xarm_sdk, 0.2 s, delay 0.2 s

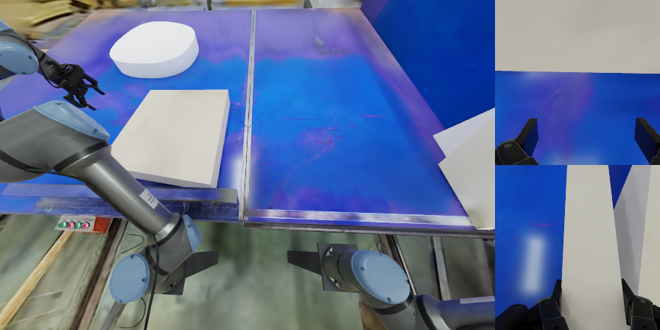R 350 -974 589, 59 -2 -81, -5 -100 -2, 51. L 705 724 241, 12 -18 -98, -97 17 -15, 87. Camera 70 1 749, 47 2 -88, -1 -100 -3
right.set_servo_cartesian([350.5, -973.8, 589.4, -178.6, -36.3, -3.8])
right.set_gripper_position(492)
left.set_servo_cartesian([705.3, 724.5, 241.5, -171.2, -8.9, -101.4])
left.set_gripper_position(845)

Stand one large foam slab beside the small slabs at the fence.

right.set_servo_cartesian([350.1, -978.3, 578.5, -177.8, -36.2, -4.3])
right.set_gripper_position(106)
left.set_servo_cartesian([705.3, 724.4, 241.5, -171.2, -8.8, -101.4])
left.set_gripper_position(850)
